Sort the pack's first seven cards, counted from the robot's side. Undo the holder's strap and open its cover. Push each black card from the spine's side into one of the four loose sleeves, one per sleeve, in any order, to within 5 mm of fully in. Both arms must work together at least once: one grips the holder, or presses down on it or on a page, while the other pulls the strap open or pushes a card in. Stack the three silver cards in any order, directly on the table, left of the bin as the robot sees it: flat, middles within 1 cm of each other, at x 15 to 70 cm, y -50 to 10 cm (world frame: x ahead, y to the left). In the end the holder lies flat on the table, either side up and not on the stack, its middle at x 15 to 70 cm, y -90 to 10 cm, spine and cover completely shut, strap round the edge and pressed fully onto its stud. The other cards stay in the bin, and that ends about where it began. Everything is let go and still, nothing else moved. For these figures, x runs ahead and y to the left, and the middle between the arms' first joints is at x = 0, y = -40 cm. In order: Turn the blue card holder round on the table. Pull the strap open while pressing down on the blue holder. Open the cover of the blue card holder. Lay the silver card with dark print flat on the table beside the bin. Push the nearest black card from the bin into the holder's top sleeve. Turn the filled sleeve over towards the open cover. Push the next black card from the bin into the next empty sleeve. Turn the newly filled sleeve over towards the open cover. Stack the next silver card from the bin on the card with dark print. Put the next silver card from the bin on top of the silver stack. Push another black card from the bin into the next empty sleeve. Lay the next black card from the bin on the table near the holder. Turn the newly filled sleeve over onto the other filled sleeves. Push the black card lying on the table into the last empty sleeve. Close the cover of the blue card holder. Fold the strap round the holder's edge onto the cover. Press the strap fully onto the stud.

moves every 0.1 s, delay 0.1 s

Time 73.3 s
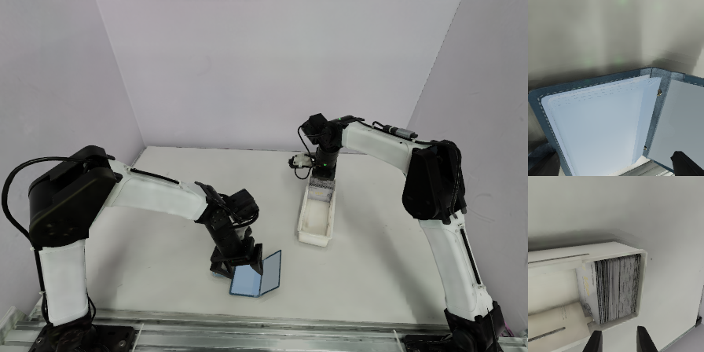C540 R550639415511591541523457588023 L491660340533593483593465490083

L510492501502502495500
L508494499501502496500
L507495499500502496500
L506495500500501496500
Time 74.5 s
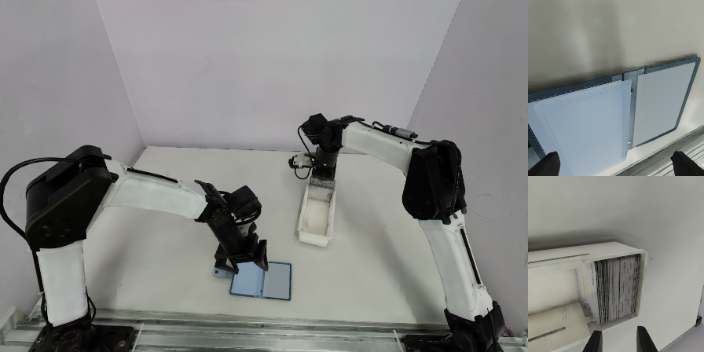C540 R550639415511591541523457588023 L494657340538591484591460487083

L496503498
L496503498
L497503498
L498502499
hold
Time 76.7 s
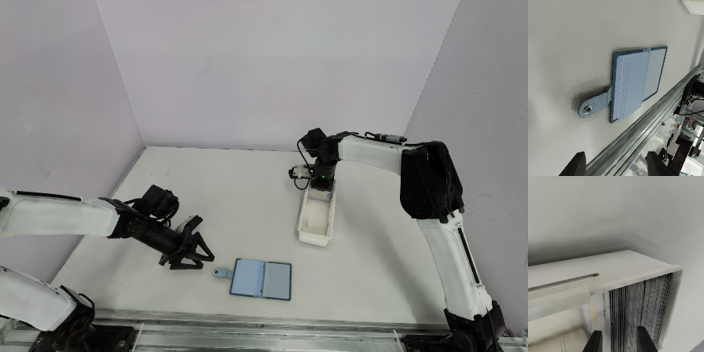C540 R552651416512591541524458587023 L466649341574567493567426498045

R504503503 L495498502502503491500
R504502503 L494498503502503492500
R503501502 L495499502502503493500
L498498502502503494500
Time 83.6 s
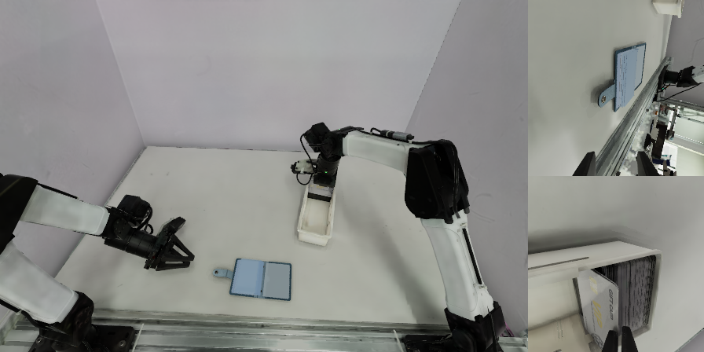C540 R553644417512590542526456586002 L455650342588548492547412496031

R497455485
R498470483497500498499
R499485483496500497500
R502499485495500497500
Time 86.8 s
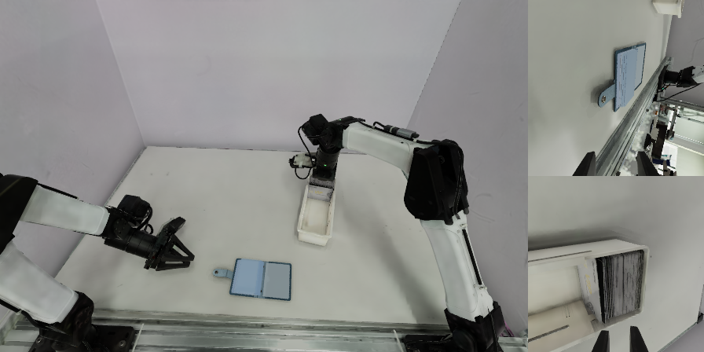C540 R551641415512590542525456586013 L455650342588548492547412496031

R502523500
R503520499
R504516498
R504517498
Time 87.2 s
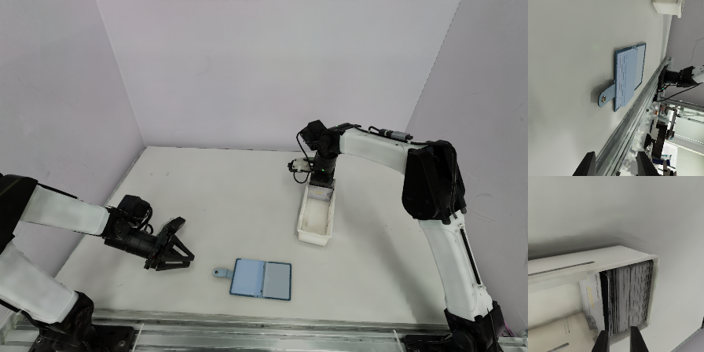C540 R550644416511590543525456586013 L455650342588548492547412496031

R505517498
R505518497497499498500
R506519496497499498500
R506519496497499498500
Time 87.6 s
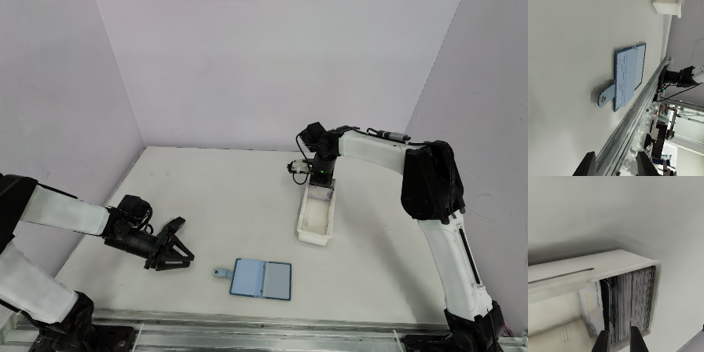C540 R550647417511590543526456586013 L455650342588548492547412496031

R506517495497499498500
R506513496497499498500
R506511496497499498500
R506511496497499498500
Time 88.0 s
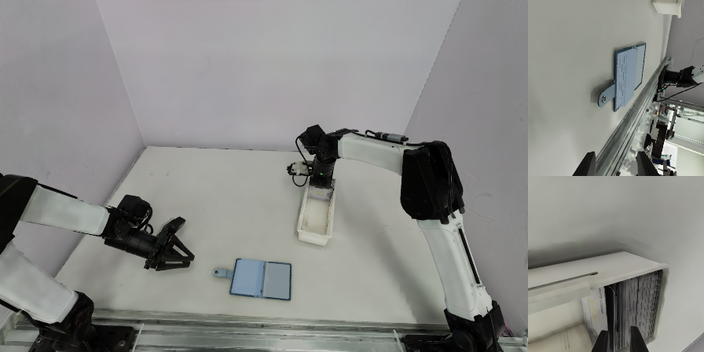C540 R550648417511590543526456586013 L455650342588548492547412496031

R506511495497499498500
R506510495497499498500
R506509496497499498500
R505505498
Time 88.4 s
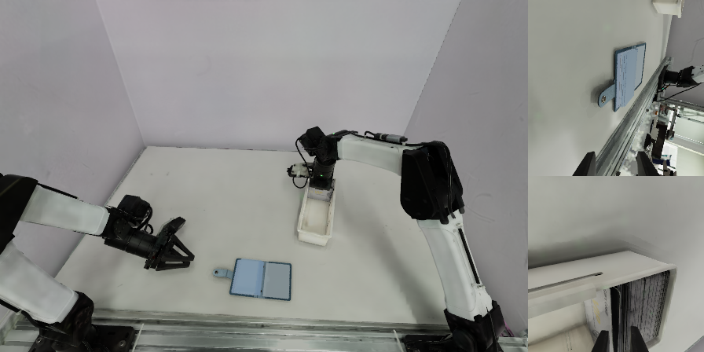C540 R551650416512590542524457587013 L455650342588548492547412496031

R503502499
R501502499
R500501498
R499501498
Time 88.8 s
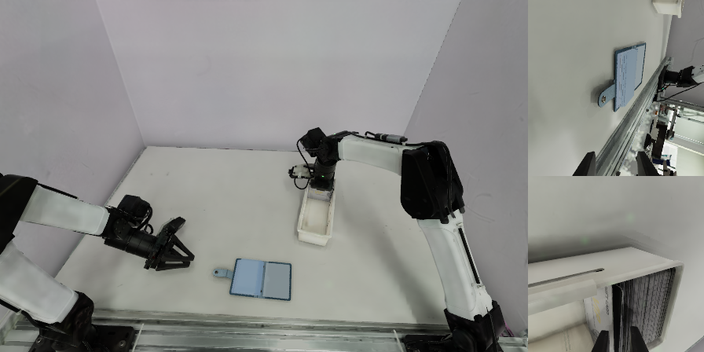C540 R552650416513590541524457587013 L455650342588548492547412496031

R499501498
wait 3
R498501498
R498503496
R498504495
R497504496
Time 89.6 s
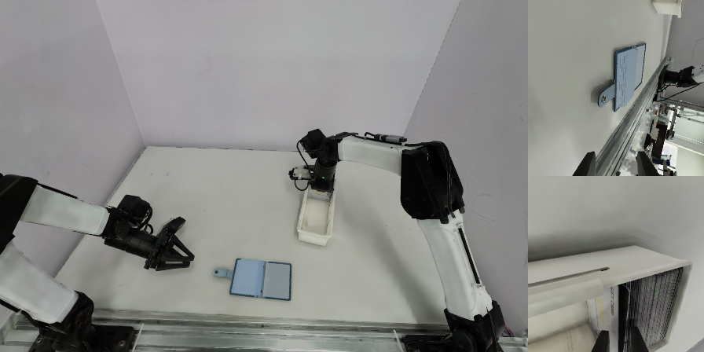C540 R553653414514591539523459588013 L455650342588548492547412496031

R496500499
R495498501503501502500
R495497501503501502500
R495495501503501502500
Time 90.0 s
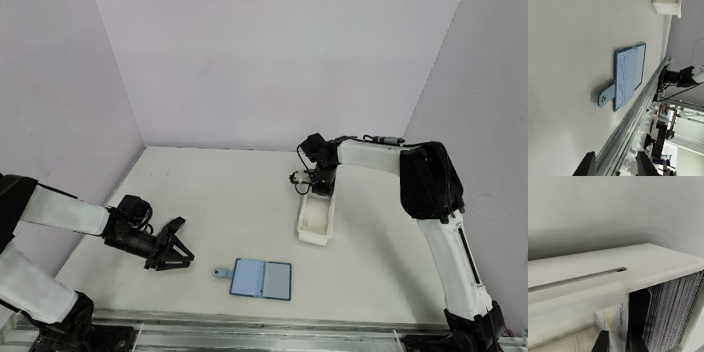C540 R553655414514591538523459588013 L455650342588548492547412496031

R495493502503501502500
R495492502503501502500
R495491502503501502500
R495492502503501502500
R495492502503501502500
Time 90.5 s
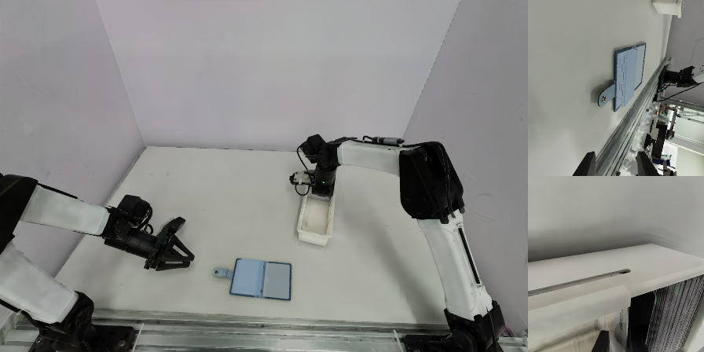C540 R553655414514591539524459588013 L455650342588548492547412496031

R495492502503500502500
R496492501
R498493500
R499492500
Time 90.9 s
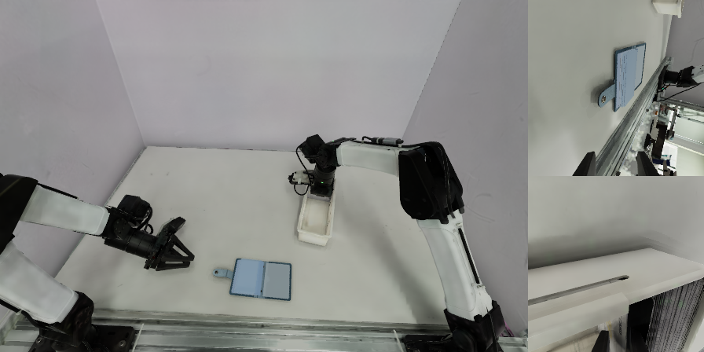C540 R552655414513591540524458588013 L455650342588548492547412496031

R500492501
R500492501
R500494501
hold
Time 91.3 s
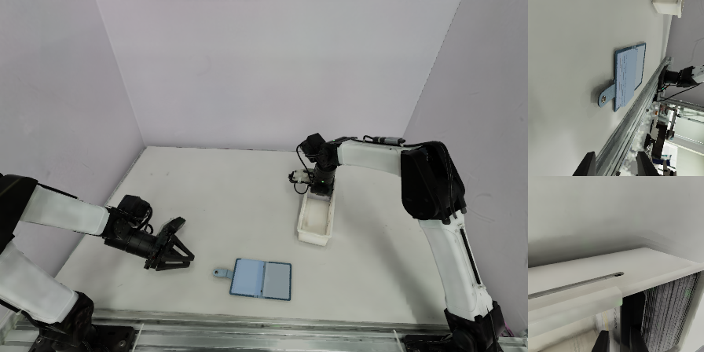C540 R552653414512590541525457587013 L455650342588548492547412496031

hold
R500502500
R500502500
R500502500
R500502500
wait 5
R500502498496500501500
R499502496492500502500
R499502495488500503495
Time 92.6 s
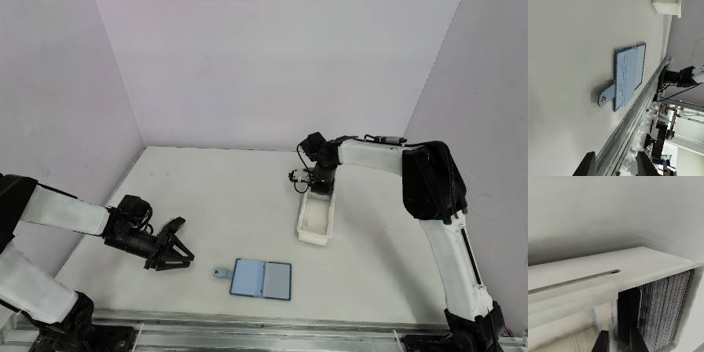C540 R551651414511591540525458588012 L455650342588548492547412496031

R498505494486500504495
R501513490485500502494
R504519486486501501500
R506518486489501500494
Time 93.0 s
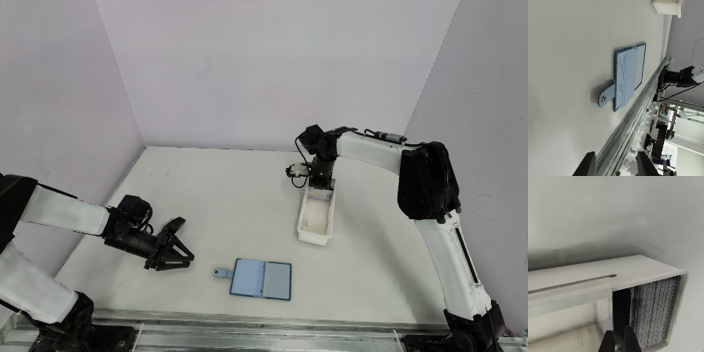C540 R548650413508594534524465591002 L455650342588548492547412496031

R506515490492502500500
R505512493494502501500
R505511493495502501500
R504511494496502501500
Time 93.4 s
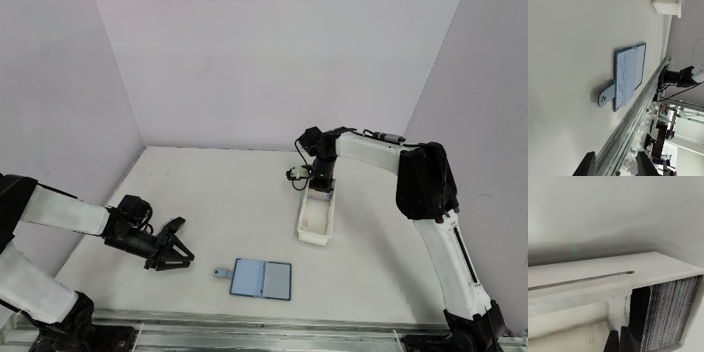C540 R549650411508595531524468592000 L455650342588548492547412496031

R505511495496502500500
R505511495496502500500
R505510496496502500500
R504510496496502500500
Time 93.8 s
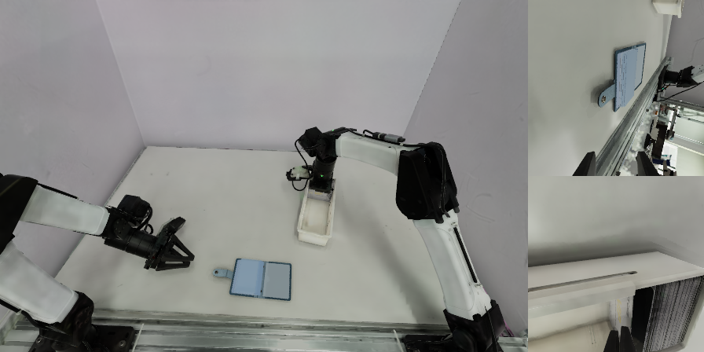C540 R549651411509595530524468592000 L455650342588548492547412496031

R504510496496502500500
R505509497497501500500
R505509497497501500500
R504508498
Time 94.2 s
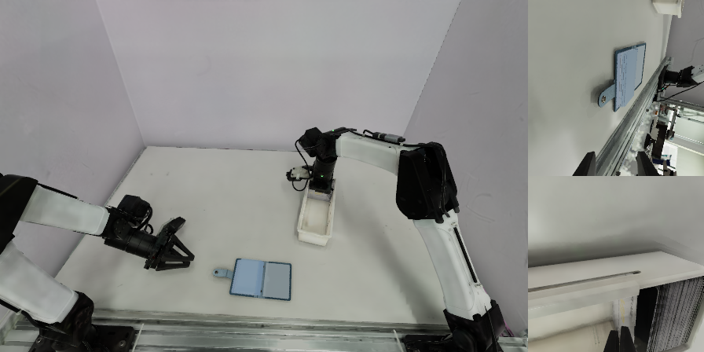C540 R550652410508596528526471592000 L455650342588548492547412496031

R502505500
R499503500
hold
hold
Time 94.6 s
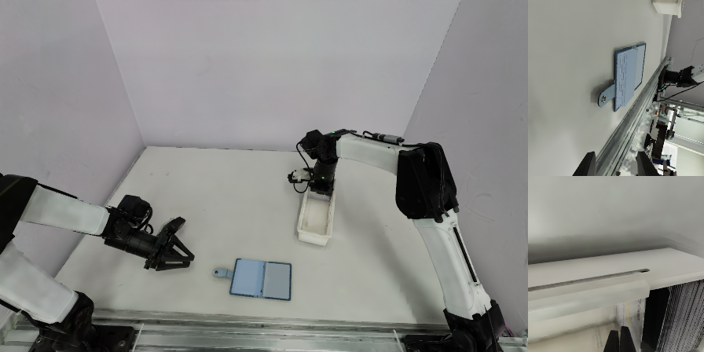C540 R550654410509596527526472592000 L455650342588548492547412496031

R499498501
R499498501
R499498501
R499498501
R499498501
R499498501
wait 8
R499494500
R499490499
R499487499499500504514
R500486500497500508506
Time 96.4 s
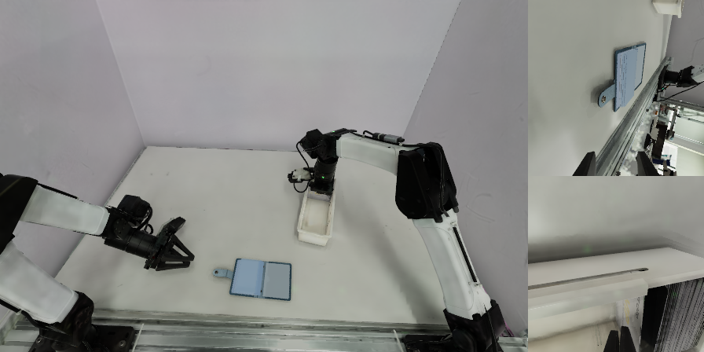C540 R550652410508596526526473593005 L455650342588548492547412496031

R500485501495499512506
R502484502494499515500
R503486504494499516505
R502489503493498516505
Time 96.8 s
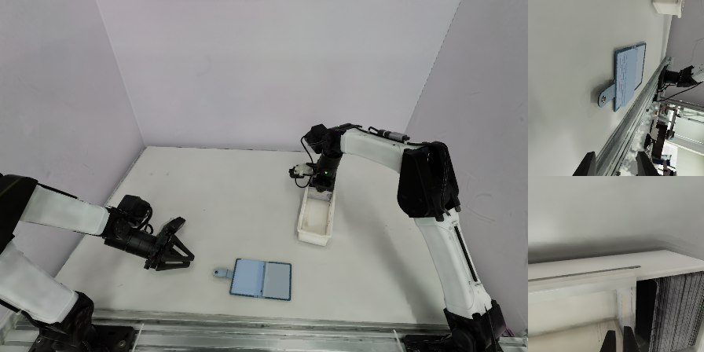C540 R551650411496598521531482593006 L455650342588548492547412496031

R499490502494496516507
R497492503494495517505
R497498502492494519500
R498502503490494521500
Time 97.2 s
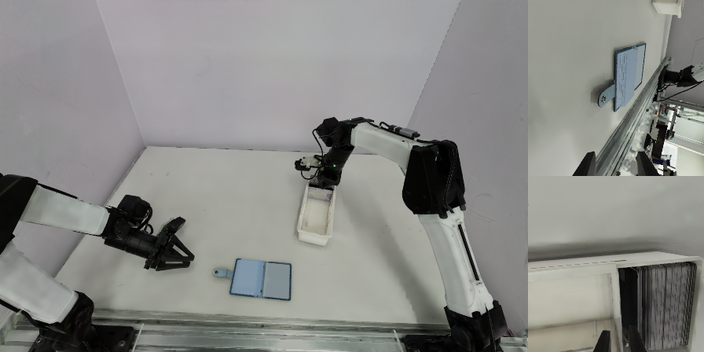C540 R551647413483597516531489594011 L455650342588548492547412496031

R498503502492494518500
R497505498494495513500
R494505495496496508500
R493503494498496505500
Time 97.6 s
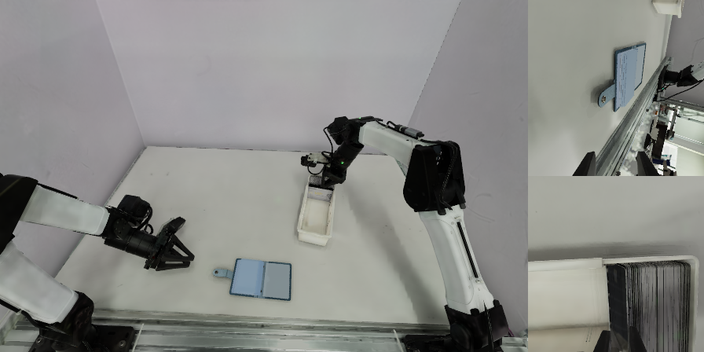C540 R553648415471595510531499595011 L455650342588548492547412496031

R494503495498497503500
R496503496499497503500
R496503496499497502500
R496504496499498502500
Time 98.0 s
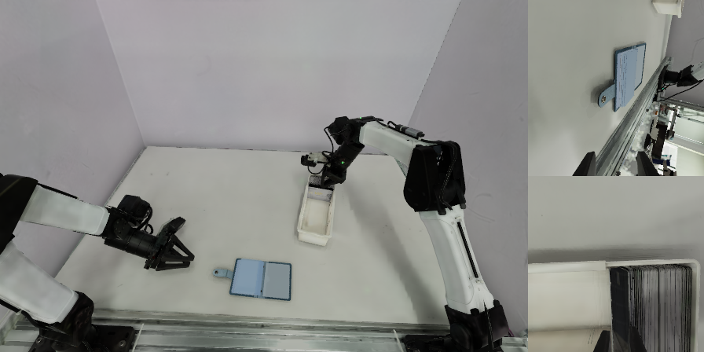C540 R552648414470595510530499595011 L455650342588548492547412496031

R496504496499498502500
R497504496
R498503497
R498501498
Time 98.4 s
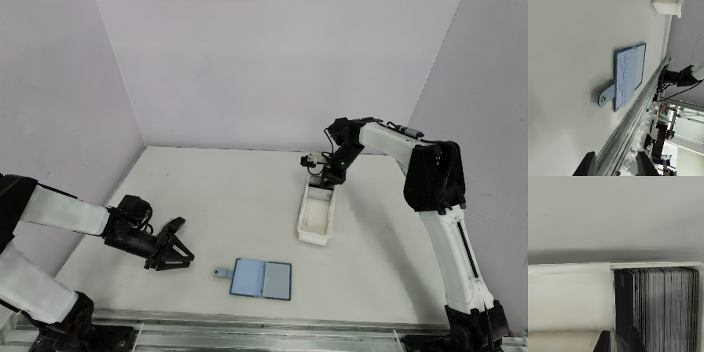C540 R552650413469595508529501596011 L455650342588548492547412496031

R498498500
R499498500
R499497500
R500497500
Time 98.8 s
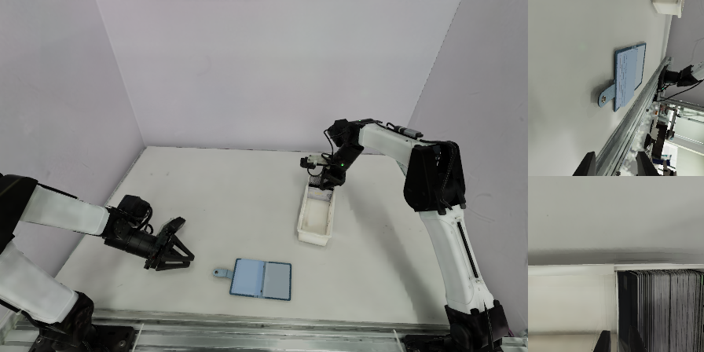C540 R552650413468594508528501596011 L455650342588548492547412496031

R500496500
R500497500
R500497500
R500497500
R500496500
R500496500
R500496501
R500497500
R500497501
R500497500
R500497500
R500497500
R500500500
R500504500
R500508500
R499510501
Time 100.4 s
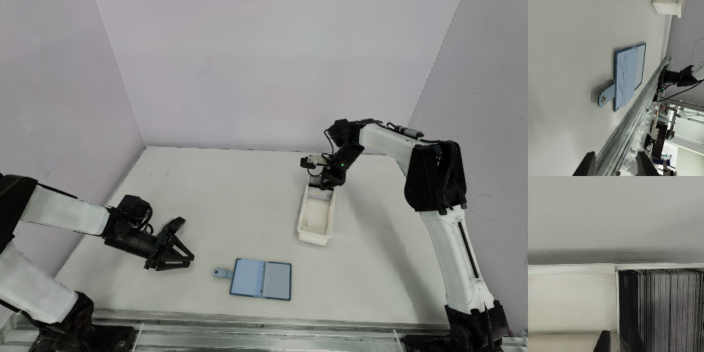C540 R552650413468594508528501596011 L455650342588548492547412496031

R499508501
R499506502
R499505502
R499504501500500500495
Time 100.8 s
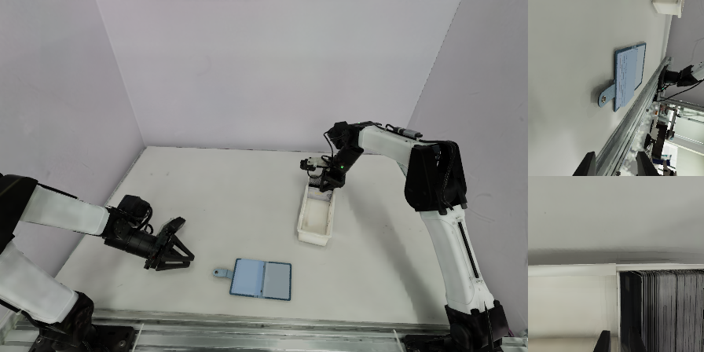C540 R552652413468594508528501596010 L455650342588548492547412496031

R499503501500500500495
R500504501
R500503501
R500503500
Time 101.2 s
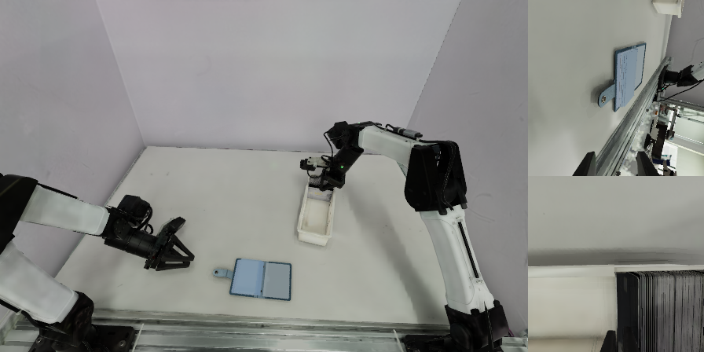C540 R552652413468594509528501596003 L455650342588548492547412496031

R500503500
R500503500499500500496
R500503499
R500503499
